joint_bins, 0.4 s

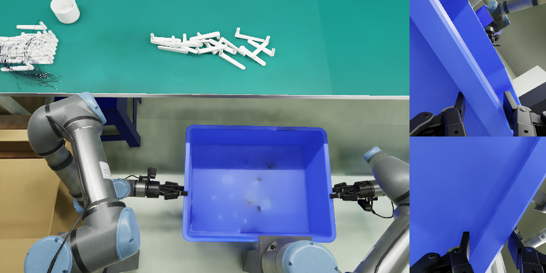R joints -140 -192 -44 -114 124 58, 288 -624 308, -11 98 -14, -60 4 80, 45. L joints -66 -191 -108 -46 25 111, 287 23 310, -1 -99 -11, -59 -8 80, 44. Camera 20 -44 1694, 36 -1 -93, 1 -100 2

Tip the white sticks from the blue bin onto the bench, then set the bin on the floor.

128 121 138 123 128 138 69 127 125 132 129 128 116 71
